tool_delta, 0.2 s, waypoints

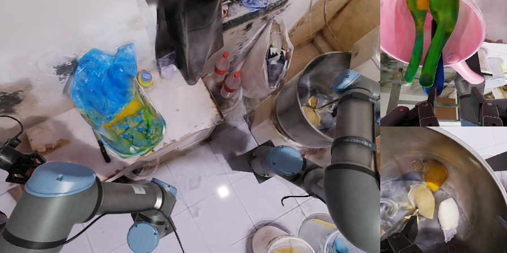R 663 841 225, 2 99 -12, -97 -1 -23, 88. L -568 801 -43, 53 68 -50, 68 0 73, 43. Camera 1224, 0 98 19, 100 0 0

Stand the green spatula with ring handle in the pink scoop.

R500500500 L460502449500502500500
